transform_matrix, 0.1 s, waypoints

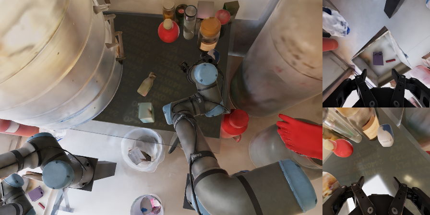R 538 -175 648, 32 17 -93, -54 -78 -33, 88. L -192 654 397, -7 6 -100, -66 -75 0, 79. Camera 139 -179 1681, 21 11 -97, 15 -99 -8
right matrix: 0.779 -0.537 0.324 0.538 -0.606 -0.776 0.173 -0.175 0.159 -0.331 -0.930 0.648; gripper: 0.088
left matrix: 0.745 -0.664 -0.065 -0.192 -0.661 -0.748 0.058 0.654 -0.087 0.000 -0.996 0.397; gripper: 0.079

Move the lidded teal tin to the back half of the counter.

right matrix: 0.722 -0.649 0.238 0.505 -0.691 -0.660 0.295 -0.151 -0.034 -0.378 -0.925 0.637
left matrix: 0.745 -0.664 -0.062 -0.192 -0.661 -0.748 0.061 0.654 -0.087 -0.005 -0.996 0.397; gripper: 0.080
